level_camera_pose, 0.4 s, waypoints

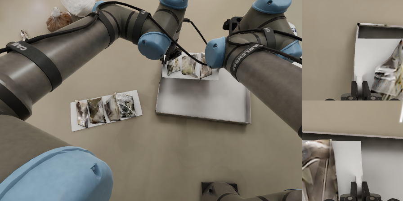R 303 607 344, -1 100 0, 100 1 -6, 9. L 55 606 360, 0 100 0, 100 0 -6, 9. Camera 695, -1 96 28, 100 1 0
R576652336499600500600501494009 L514651340500600500600500494009

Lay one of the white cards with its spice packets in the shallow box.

R593654332499600500599501488000 L530654340500600499599500488000
